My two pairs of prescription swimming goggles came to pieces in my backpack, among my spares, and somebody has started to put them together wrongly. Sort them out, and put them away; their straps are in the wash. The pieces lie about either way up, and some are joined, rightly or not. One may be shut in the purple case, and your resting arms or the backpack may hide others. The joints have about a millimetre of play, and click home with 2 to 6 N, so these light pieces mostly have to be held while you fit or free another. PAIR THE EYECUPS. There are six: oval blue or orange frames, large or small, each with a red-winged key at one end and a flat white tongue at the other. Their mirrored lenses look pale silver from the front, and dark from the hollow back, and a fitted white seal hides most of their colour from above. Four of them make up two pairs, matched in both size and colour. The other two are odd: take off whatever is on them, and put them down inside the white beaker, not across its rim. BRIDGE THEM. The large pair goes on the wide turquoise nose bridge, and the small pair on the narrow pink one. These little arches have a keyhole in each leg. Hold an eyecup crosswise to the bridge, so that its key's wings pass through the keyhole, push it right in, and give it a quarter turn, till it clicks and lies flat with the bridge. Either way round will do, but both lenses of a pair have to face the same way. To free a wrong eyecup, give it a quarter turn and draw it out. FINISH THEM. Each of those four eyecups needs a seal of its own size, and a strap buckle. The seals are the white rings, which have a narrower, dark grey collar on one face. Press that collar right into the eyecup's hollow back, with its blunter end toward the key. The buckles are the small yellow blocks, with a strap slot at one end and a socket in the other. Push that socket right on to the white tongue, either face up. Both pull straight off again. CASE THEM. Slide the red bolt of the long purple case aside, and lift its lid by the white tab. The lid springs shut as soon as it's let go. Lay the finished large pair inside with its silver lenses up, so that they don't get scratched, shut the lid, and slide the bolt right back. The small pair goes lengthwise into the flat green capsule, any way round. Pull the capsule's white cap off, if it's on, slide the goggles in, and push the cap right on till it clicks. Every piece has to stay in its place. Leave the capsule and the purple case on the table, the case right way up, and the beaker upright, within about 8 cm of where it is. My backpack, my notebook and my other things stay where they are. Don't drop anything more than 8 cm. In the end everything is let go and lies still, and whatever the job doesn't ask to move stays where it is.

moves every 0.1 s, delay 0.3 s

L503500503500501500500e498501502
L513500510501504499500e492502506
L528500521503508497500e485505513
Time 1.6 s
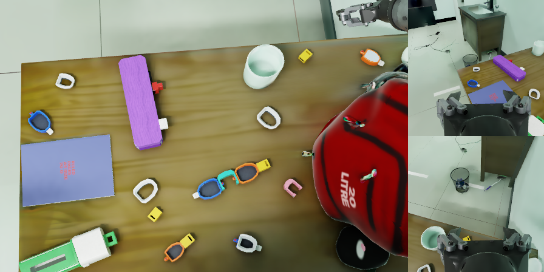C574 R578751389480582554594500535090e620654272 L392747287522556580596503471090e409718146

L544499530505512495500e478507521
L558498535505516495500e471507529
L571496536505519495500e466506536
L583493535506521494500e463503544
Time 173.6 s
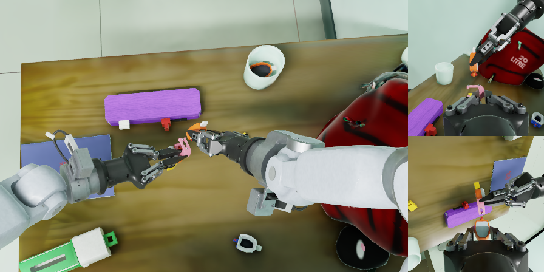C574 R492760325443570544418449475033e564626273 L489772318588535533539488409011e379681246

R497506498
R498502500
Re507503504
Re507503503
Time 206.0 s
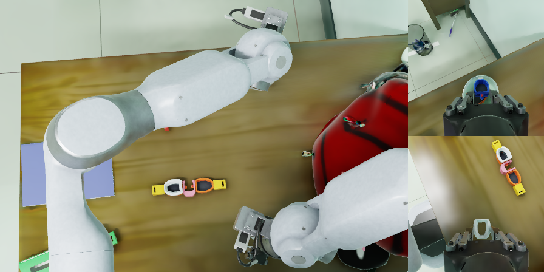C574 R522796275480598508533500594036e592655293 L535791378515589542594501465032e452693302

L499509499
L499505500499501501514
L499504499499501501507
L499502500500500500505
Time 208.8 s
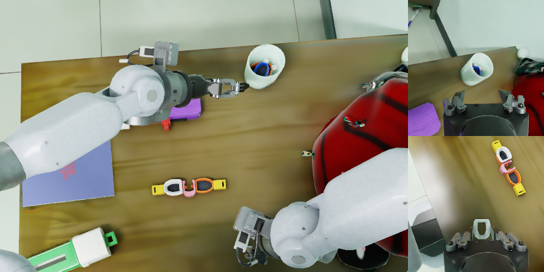C574 R522796275480598508533500594036e592655293 L513782357569564534572440466074e399699278

L464502469504493487500
L464504463506491490500
L464504464508489492500
L464504461508488493500
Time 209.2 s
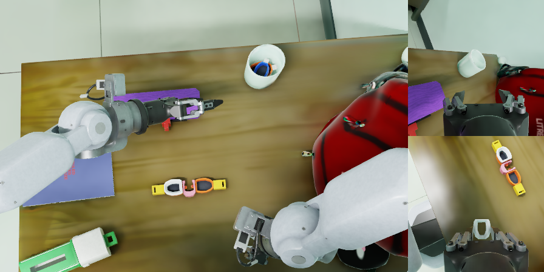C574 R522796275480598508533500594036e592655293 L500781346581544539557424467074e385705259

L463504461508488493500
L463504461508490494500
L462505462508491497500
L459506461508495506500
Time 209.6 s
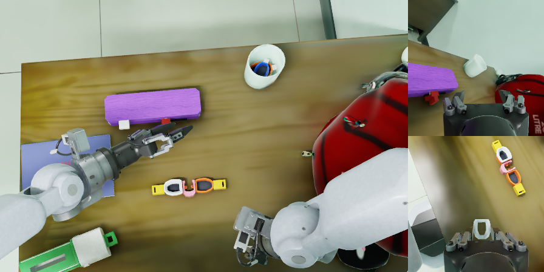C574 R522796275480598508533500594036e592655293 L484782333576528558554424465074e375705238

L457506459507500513500
L454503462508502519500
L454503462509504523500
L454501462509504523500
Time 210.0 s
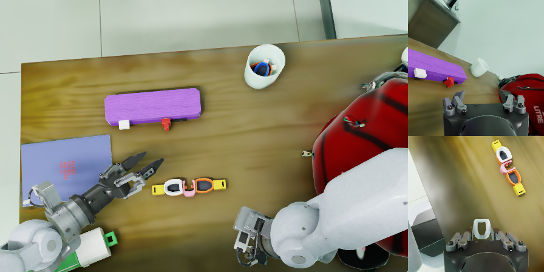C574 R522796275480598508533500594036e592655293 L467784316571526566562433460074e372700217

L453500463508504523500
L455503464505510524500e513467459
L457506465501514525500e513468471
L457509467497519526500
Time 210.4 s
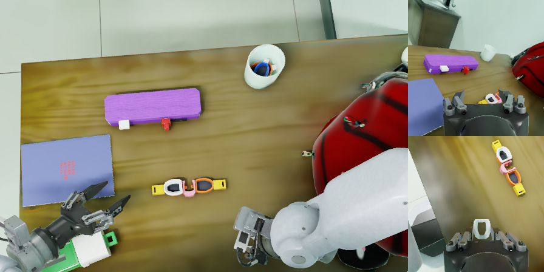C574 R522796275480598508533500594036e592655293 L448786299564542565577463448074e375689195

L458510468494522526500
L457509472494523527500
L457509471494523527500
L460509472493523526500
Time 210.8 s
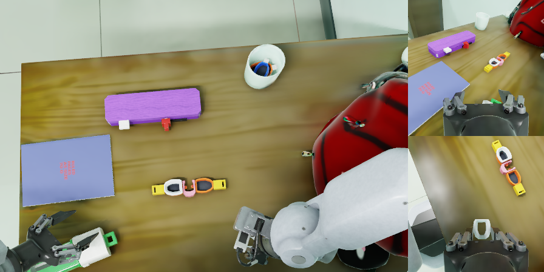C574 R522796275480598508533500594036e592655293 L432791282559568544568487428074e379679183

L463509472493522525500
L474506480496517518500
L484503487497511511500e500491505
L493501494498505505500e500494505
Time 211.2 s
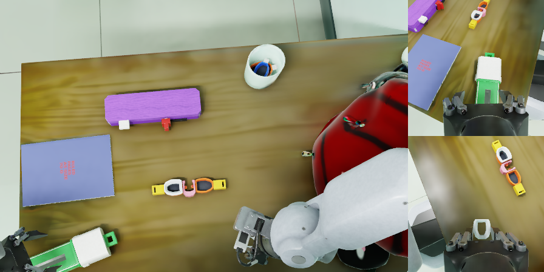C574 R522796275480598508533500594036e592655293 L414796268538591518542500409074e381675181

hold
hold
hold
hold
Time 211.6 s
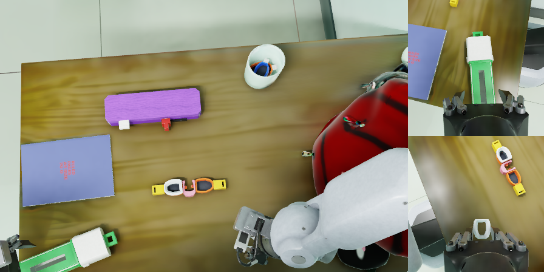C574 R522796275480598508533500594036e592655293 L410797265530595511533501406074e381673183

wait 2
R497501507500497501490 L505504501500499500500
R494502515500495501490 L509507502500498500500
R489504535501491501490 L515514502500497499500
R483506548501486502490 L518519502500496499500
R481507558502485502490e480496505 L516520500
R482508558501485502490e475498508 L512519500
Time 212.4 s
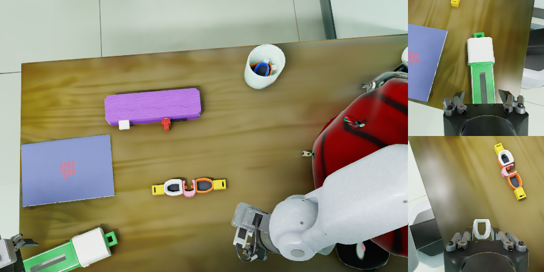C574 R519796279477597504523501597036e591655293 L412800266529595513536502407074e380675185

R484507554502486502490 L505514500
R486507550502488502490 L501509499
R491505531500493501490 L499504500
R496503519501498500490 L499502500
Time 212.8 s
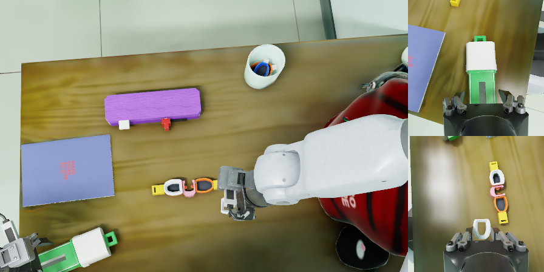C574 R511799300473596499500501600036e585655295 L418807267530594513538501407074e377678189

R498502507
R499501502e504505502
Re505505501
hold
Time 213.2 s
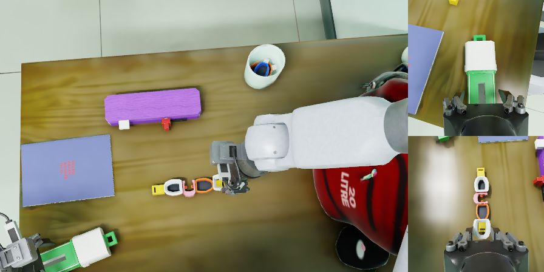C574 R508800308473596498493500600036e582657297 L418808267530594513538501407074e377679190

hold
hold
hold
R495502500 L500500500500500500460
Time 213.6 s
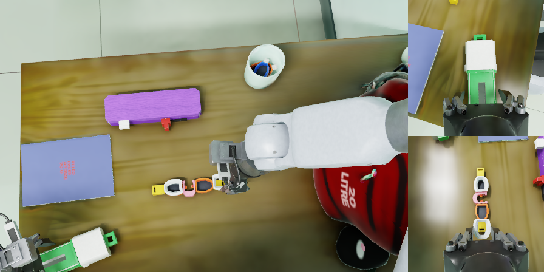C574 R509800308473596498493500600036e582658298 L418808267530594513538501407074e377679190

R490503500 L500500500500500500460
R481505500500500501490 L500500500500500500460
R475507501500501502490 L500500500500500500460
R480509501e493517509 L500500500500500500460
R487509501e497516508 L500500500500500500460
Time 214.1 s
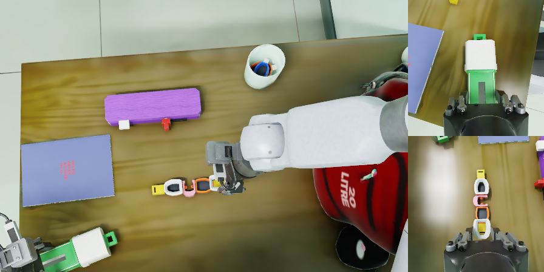C574 R504801308472596498493500600036e580660299 L418808267530594513538501407056e377679190

R494508501
R498507501
R500507501
R500508501
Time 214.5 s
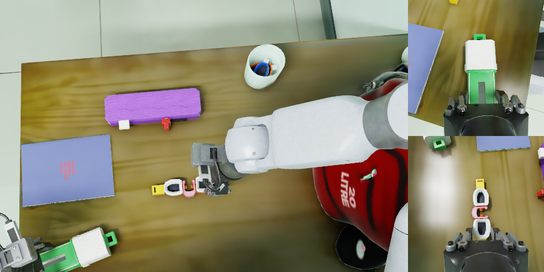C574 R498805308471596498493501600036e577664302 L418808267530594513538501407056e377679190

R501507501
R502506500e504508502
R502505500e505507502
R502504500
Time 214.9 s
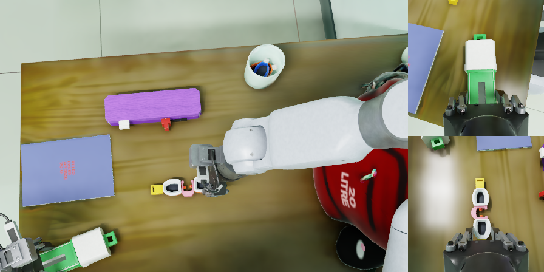C574 R498807308471596498493500600036e577666303 L418808267530594513538501407056e377679190

R502504500
R502504500
R502504500
R503504500
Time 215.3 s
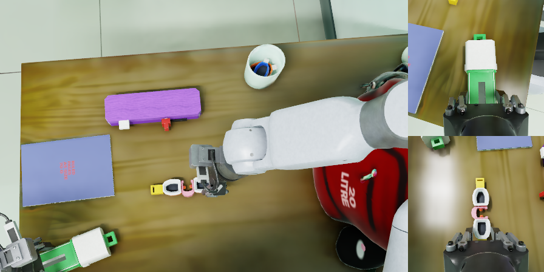C574 R498807308470595498493500600036e578668303 L418808267530594513538501407056e377678189

R503504500
R503504500
R503504500
R503504500
R503504500
R503504500
R503504500
R503504500
R503504500
R503503500 L500492500
R503502500 L500485500
R503502500 L506475509501502499490
R503502500 L512470517502503497490
R503502500500501499514 L523476533503506494490
R503502500500501499510 L531484543503509492490
R504495500500500499540 L536489551503510491490
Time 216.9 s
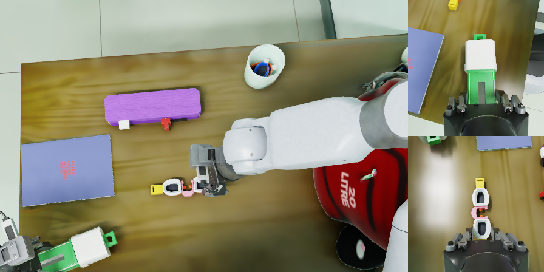C574 R498807308470595498493500600036e578668303 L420800269532594512536500407056e377680190

R504486500500500500536 L535490553504510491490
R497471500500499502525 L532492548504509491490
R489462497500499504508 L529492542503507492490
R471457496500498508500 L518494528502504495490
